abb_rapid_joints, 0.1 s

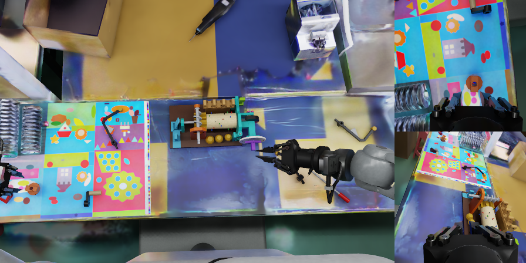R joints 67 11 -145 119 26 13 -15, 324 -157 188, 24 71 -66, 94 0 34, 15. L joints 118 40 -7 -91 -29 -14 11, 273 560 89, 1 -3 -100, -99 11 -1, 37. Camera 136 23 1135, 26 -1 -96, -3 -100 0
T_ROB_R: MoveAbsJ [66.5,10.6,-144.7,118.5,25.9,13.2,-15.4], vmax, fine, tool0;
T_ROB_R: g_MoveTo 15.2;
T_ROB_L: MoveAbsJ [117.6,39.6,-7.5,-91.4,-29.2,-13.6,10.7], vmax, fine, tool0;
T_ROB_L: g_MoveTo 36.6;

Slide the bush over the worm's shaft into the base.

T_ROB_R: g_MoveTo 16.2;
T_ROB_L: MoveAbsJ [117.8,39.6,-6.7,-91.8,-28.3,-12.9,10.2], vmax, fine, tool0;
T_ROB_L: g_MoveTo 37.2;
